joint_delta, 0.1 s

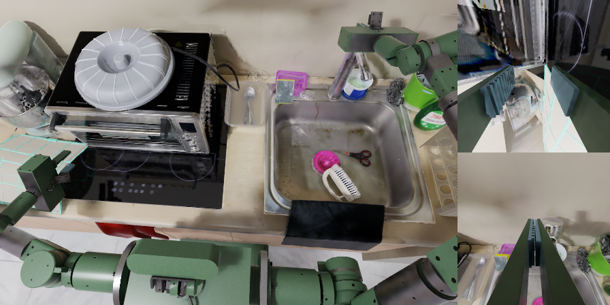R joints 67 76 -75 -74 143 27 22, 667 -412 352, 88 1 -48, 1 -100 -1, 1. L joints -1 17 -64 -141 93 -105 -145, 313 463 138, 86 -1 -52, -51 8 -86, 46. Camera 29 -117 891, 41 7 -91, 7 -100 -5

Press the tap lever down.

R500500500500500499500515
